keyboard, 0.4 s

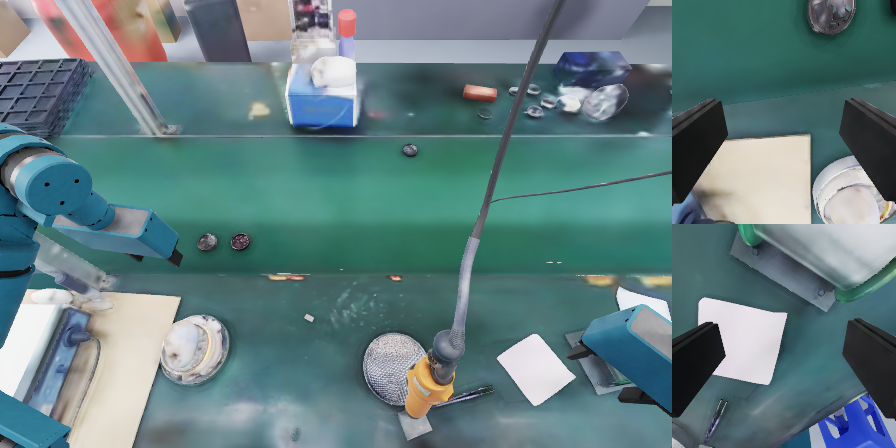R 394 547 56, 1 100 3, 68 2 -73, 72. L -340 535 253, 1 100 7, 99 0 -15, 67. Camera 617, -2 86 51, 100 2 0

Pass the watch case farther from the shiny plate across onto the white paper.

L> d35 f34 w60 i1 e2 x1
